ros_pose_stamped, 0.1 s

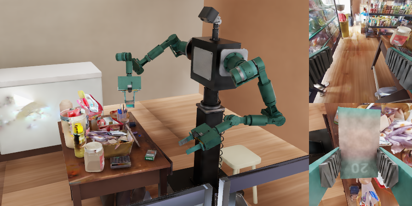R 481 -135 301, 10 32 -94, 98 -20 4, 48. L 362 466 248, 94 -1 -35, -1 -100 2, 80. Camera 937 1617 948, -32 -88 -34, -94 34 0
right_pose: {position: {x: 0.4806, y: -0.1347, z: 0.3005}, orientation: {x: -0.761, y: -0.626, z: -0.141, w: 0.092}}
right_gripper: {position: 0.0480}
left_pose: {position: {x: 0.3619, y: 0.4659, z: 0.2483}, orientation: {x: 0.822, y: 0.004, z: 0.570, w: 0.011}}
left_gripper: {position: 0.0800}

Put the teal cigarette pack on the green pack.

right_pose: {position: {x: 0.4766, y: -0.0818, z: 0.2575}, orientation: {x: -0.793, y: -0.586, z: -0.132, w: 0.102}}
right_gripper: {position: 0.0429}
left_pose: {position: {x: 0.3619, y: 0.4660, z: 0.2483}, orientation: {x: 0.822, y: 0.003, z: 0.570, w: 0.011}}
